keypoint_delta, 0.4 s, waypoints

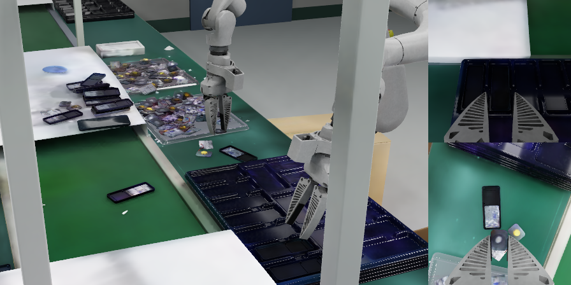R 13 762 1836, -1 100 -3, -77 -2 -64, 35. L 188 745 1229, -35 93 -13, -36 0 93, 57. Camera 837, 0 40 91, 100 0 0

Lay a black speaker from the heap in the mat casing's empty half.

R538507470492498498510500511 L500500500
